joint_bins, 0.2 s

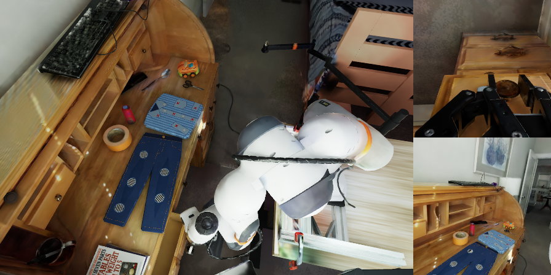R joints 50 50 -12 -129 -5 188 51, 414 299 27, 19 1 -98, 5 100 2, 34. Camera 315 458 1109, 11 -52 -85, -98 -20 0

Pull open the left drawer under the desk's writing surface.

119 123 141 121 129 122 126 0
